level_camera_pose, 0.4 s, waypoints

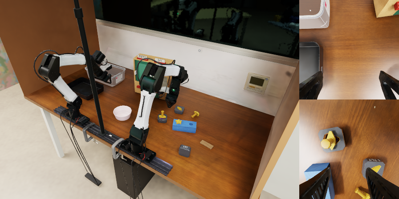R 126 787 1083, -14 99 7, 27 -3 96, 58. L -314 739 1292, 27 87 42, 83 1 -56, 87. Camera 901, 0 57 82, 100 1 0
R532697521486599507527497596058 L421685573527587542583501444087

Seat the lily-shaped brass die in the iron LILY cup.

R525697515477597507527499596058
